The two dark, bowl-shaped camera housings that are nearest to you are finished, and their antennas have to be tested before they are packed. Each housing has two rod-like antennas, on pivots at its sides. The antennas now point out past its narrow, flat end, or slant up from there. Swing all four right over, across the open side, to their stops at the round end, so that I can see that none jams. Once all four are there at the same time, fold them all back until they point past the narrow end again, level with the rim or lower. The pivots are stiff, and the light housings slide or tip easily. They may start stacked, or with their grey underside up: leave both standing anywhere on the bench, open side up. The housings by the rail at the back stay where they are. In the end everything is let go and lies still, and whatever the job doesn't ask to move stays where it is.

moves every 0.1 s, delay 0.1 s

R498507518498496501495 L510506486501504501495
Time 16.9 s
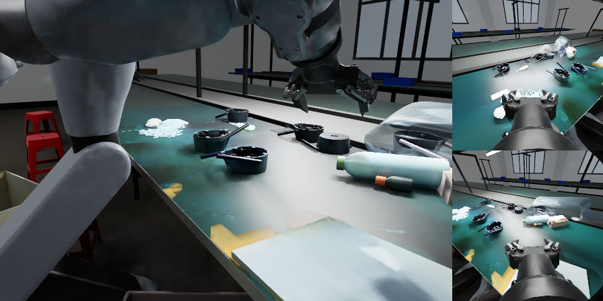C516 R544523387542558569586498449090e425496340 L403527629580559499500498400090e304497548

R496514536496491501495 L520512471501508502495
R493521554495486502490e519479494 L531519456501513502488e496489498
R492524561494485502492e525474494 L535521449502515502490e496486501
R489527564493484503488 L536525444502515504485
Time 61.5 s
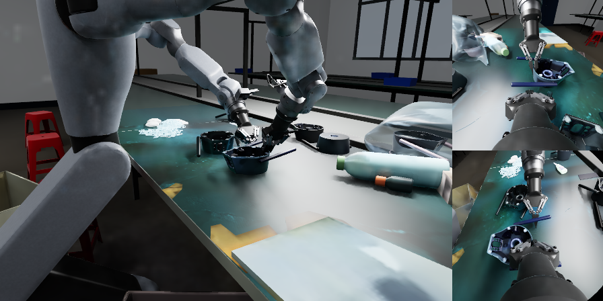C516 R526578501470584545589508545007e515467399 L525582514533567433410500456000e431475587

L501460496
L492454494
L485453488
L475460481
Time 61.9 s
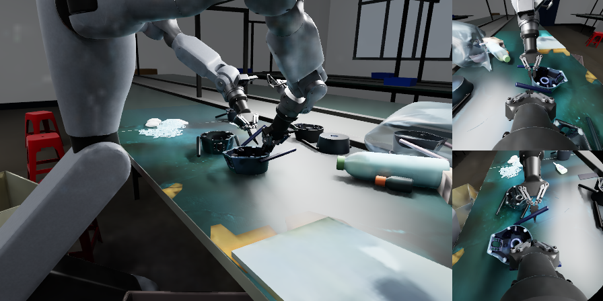C516 R526578501470584545589508545007e515467399 L522569513533567434411500455000e426468590

L469465477
L461476474
L458485473
L456501473
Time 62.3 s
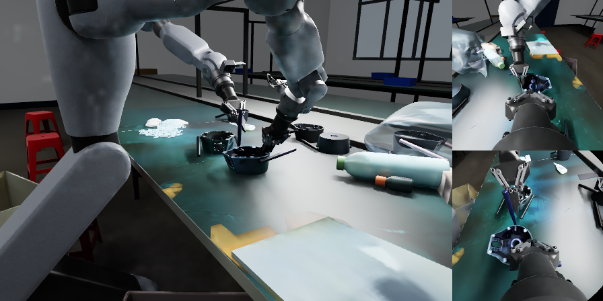C516 R526578501470584545589508545007e515467399 L510558506534567434411501454000e417461594

L457510474
L460523478
L464532481
L474536486
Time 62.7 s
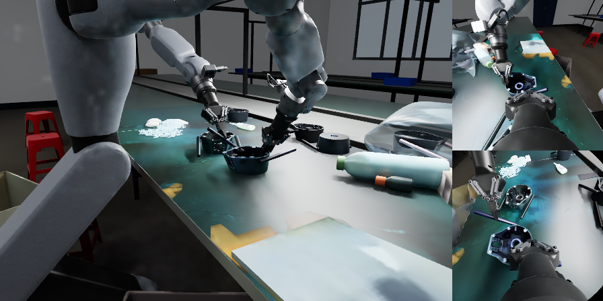C516 R526578501470584545589508545007e515467399 L495564498535567434411502455000e412463597

L481535490e503525500
L490530495e504522499
L497525498
L495496514
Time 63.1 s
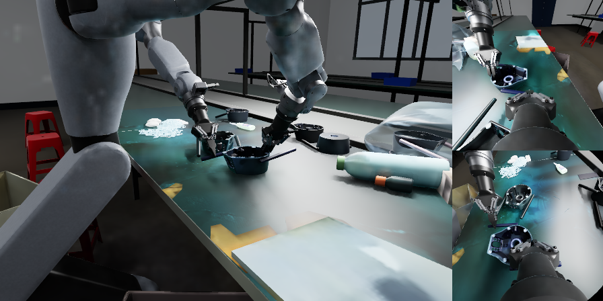C516 R526578501470584545589508545007e515467399 L488577494533566433410500456000e412470597

L487470528
L494472522
L499489505
L498500498
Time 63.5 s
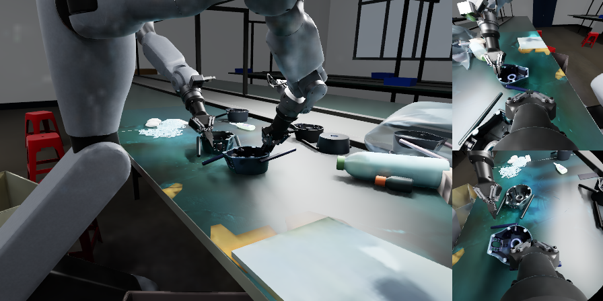C516 R526578501470584545589508545007e515467399 L486570501534566434411501455000e404467600

hold
hold
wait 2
R500501500500500500522 L505495489509498496514
R500501500500500500522 L509491478517497491512
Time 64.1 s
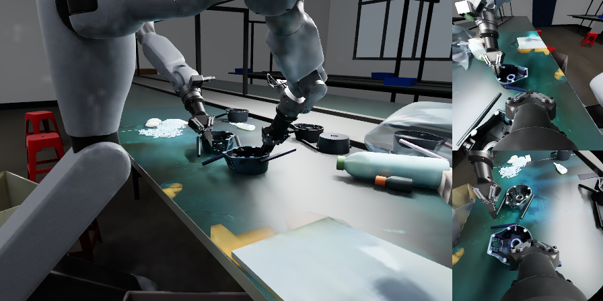C516 R526578501470584545589508545008e515467399 L486571501535568436411503454001e406466599

R505486493500500500521 L506483464519500489521
R511472485500500500508 L505485466520500490513
R513469486 L505487469517500491517
R509476490501500500500 L505490472515500491511
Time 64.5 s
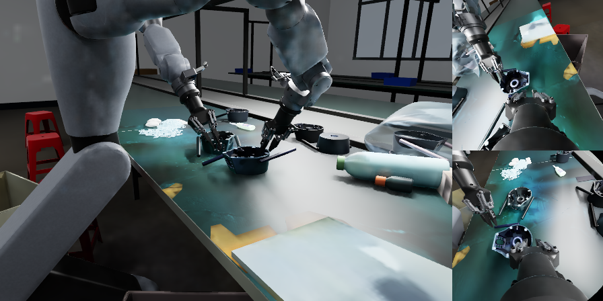C516 R528571498470584545589508545030e514465396 L490567492548578459415528455023e419463593

R505484492503500500496 L507503480508500495507e541494474
R507489492504500500500 L508511482e533489476
R514495484506500501486 L509510499
R523497476508501502488 L505503502
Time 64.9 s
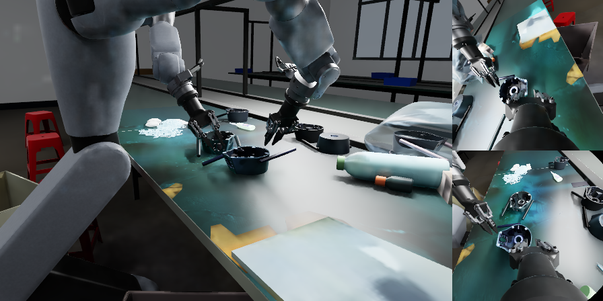C516 R530565495469582548588507546026e512463390 L492568484552578466417538459031e434461584

R530501468509502502484 L502500501e507484491
R530501468510502502490 L502500501e509480488
R524506476508502501487 L502500502
R517511483506502501493 L502500502
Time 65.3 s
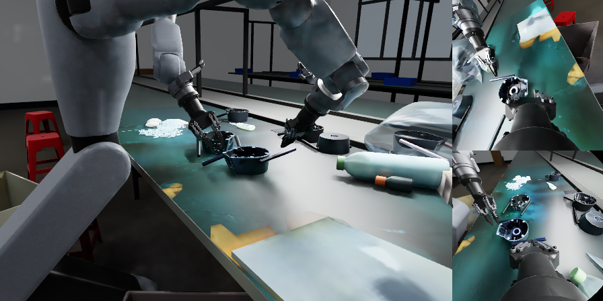C516 R540565484467573559589503546005e509468384 L493569484552578467417538459031e437457581

R507520492507501501500
R505528495508501501500 Le507484490
R502520496504501501500 Le507484490
R503507498 L501500502
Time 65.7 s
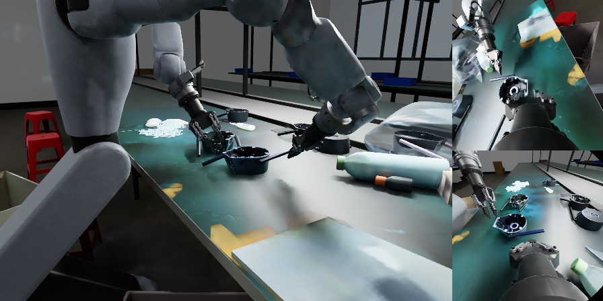C516 R543573481466567566589500546000e509473384 L493569484552578467417538458031e438455580

R503498501
R502499501
R502499501
R502499501
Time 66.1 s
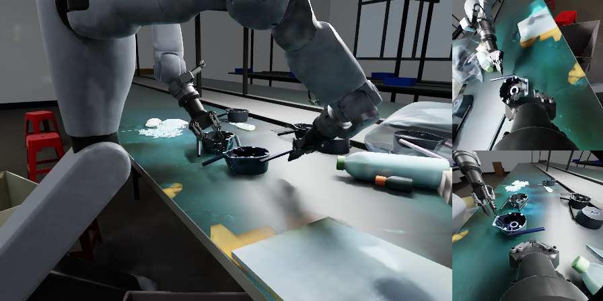C516 R543574481467567567589500545000e510474384 L493569484552578467417538458031e438454579

hold
hold
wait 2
R499509503 L510509496
R498518506 L520518492
